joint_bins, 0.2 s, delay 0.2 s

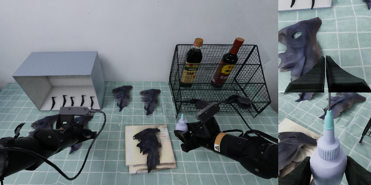R joints 25 81 -21 -18 -20 13, 285 -120 101, 62 47 -63, 57 -82 -4, 43. L joints -18 82 -24 -60 -6 47, 301 235 78, 62 -5 -79, -5 -100 2, 0. Camera 26 38 561, 69 -2 -72, -2 -100 1

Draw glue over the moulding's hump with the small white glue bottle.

76 168 118 60 81 120 95 166 151 102 124 155 153 0
